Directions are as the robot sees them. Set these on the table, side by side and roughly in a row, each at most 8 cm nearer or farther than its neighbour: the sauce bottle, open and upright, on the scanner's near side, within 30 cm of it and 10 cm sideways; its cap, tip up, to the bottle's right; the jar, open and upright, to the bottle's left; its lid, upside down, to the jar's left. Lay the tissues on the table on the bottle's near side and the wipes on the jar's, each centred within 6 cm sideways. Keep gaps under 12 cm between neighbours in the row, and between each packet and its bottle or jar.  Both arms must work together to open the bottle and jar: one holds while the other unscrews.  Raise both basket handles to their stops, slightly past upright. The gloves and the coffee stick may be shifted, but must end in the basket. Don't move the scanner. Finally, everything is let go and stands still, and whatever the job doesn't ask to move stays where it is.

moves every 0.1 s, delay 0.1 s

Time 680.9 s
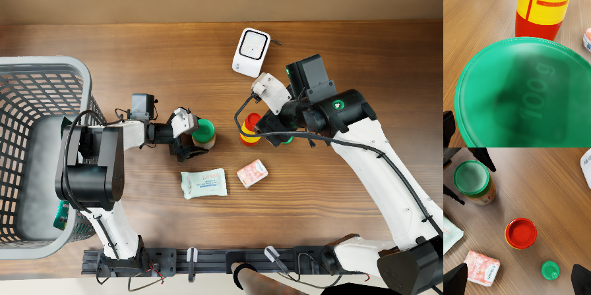C572 R526673323462587531562499579083 L488717327588545513519491402093

R474522505496503497500 L505500499511513473500
R474522506496503497500 L507501500514512473500
R474520507498503498500 L505498501514508480500
R473518508499504498500 L502495503515503487500
R473518507499504498500 L500498500510501494500
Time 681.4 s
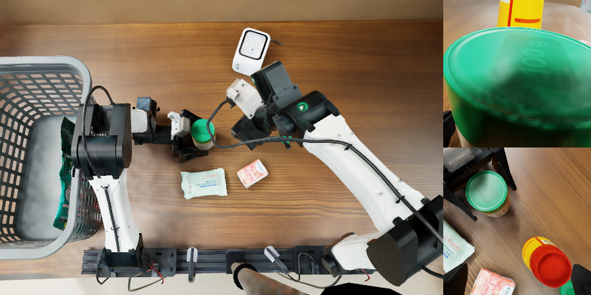C572 R513680323462588528560501580083 L491719327598517501502493400093

R474519507498504498500 L499498499505500496500
R474519508499503498500 L499500498503500497500
R473518509500503499500
R482511509500503499500 L499502499
R485511509500504499500 L499502499
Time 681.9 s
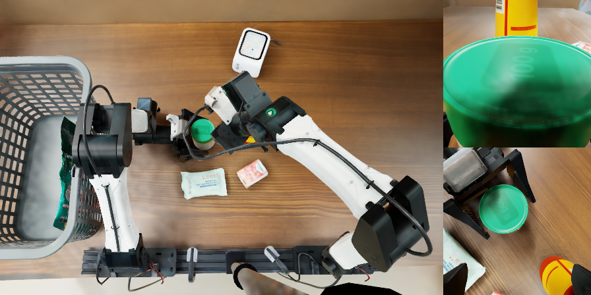C572 R502688322463589526560501580083 L491718327599513501501501400093

R485511510501504499500 L499501499
R483513509501503499500
R488511507
R491509508500503499500
R492509508501503499500
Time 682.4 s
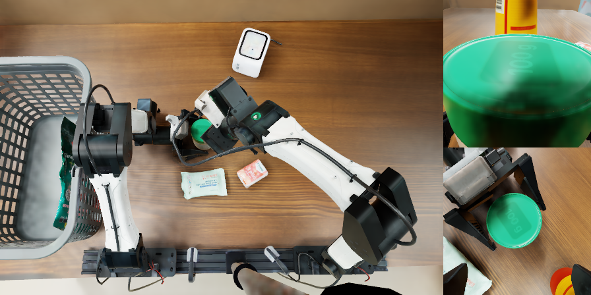C572 R497692322463589526560501580083 L491718327599513501501500400093

R492510508
R493512506
R494514505499502498500
R494515505499502498500
R495515505499502498500
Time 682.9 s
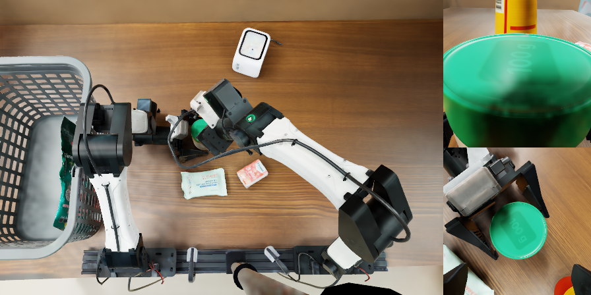C572 R494693322462588528560501580083 L491718326599513501501500400093

R497513504499502498500 L500501500499500500464
R499511504499503498500 L500501500499500500464
R500511504499503497500 L500501500499500500483
R501511504499502497500 L500501500500500500490
R501511504499502497500 L500501500500500500490
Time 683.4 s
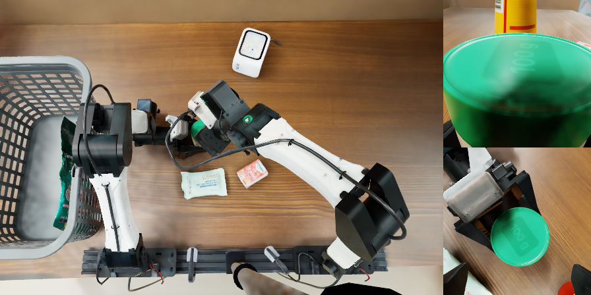C572 R493694322461588528561501580083 L491718326599513501501500400068

R501511504498502497500 L500501500499500500490
R501508504499502498500 L500501500
R500502504
R499497503
R499497503
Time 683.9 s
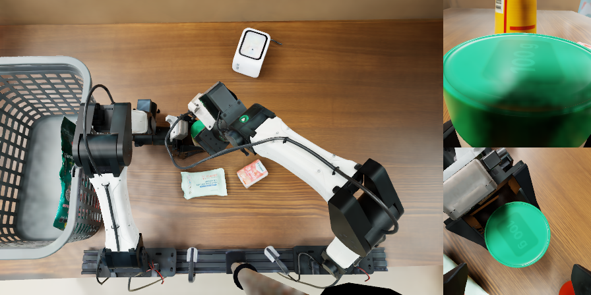C572 R494697322465590527562501579083 L491718326599512501501500400068

R499497502
R499497502
R499498501
hold
hold
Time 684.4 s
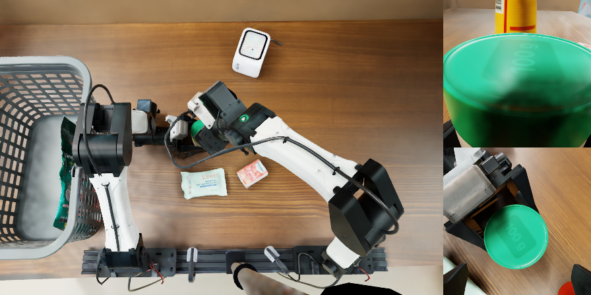C572 R493697323464589528562500578083 L491718326599512501501500400068

hold
R495508503
R490516505
R492516503
R493517501
R492514502
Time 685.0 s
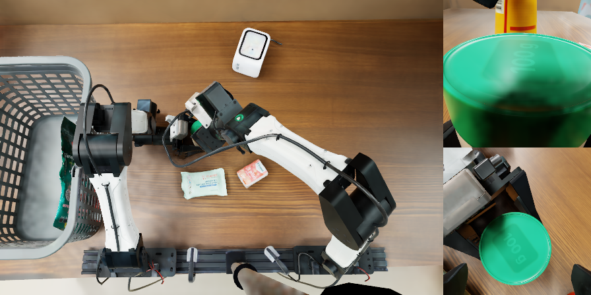C572 R491700325464589528562501578083 L491718326599512501501499400068

R491516502
R494513501
R495510500
R495507501
R495508502
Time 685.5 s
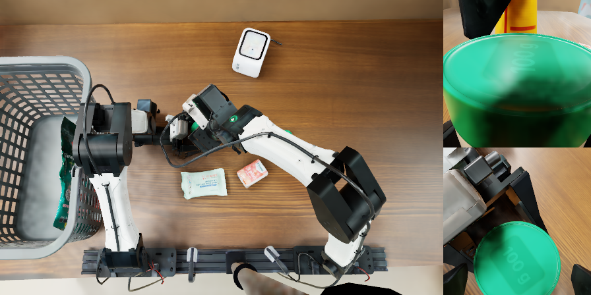C572 R489705326464589528562501578083 L491718326599512501501499400068

R495510501
R495510501
R495509501
R495506500
R496504499
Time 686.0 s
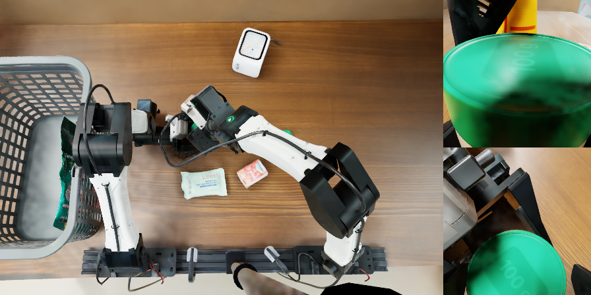C572 R488708327464589528562501578083 L491718326599512501501499400068

R497502499
R498501499
R498501499
R498501499
R498501499
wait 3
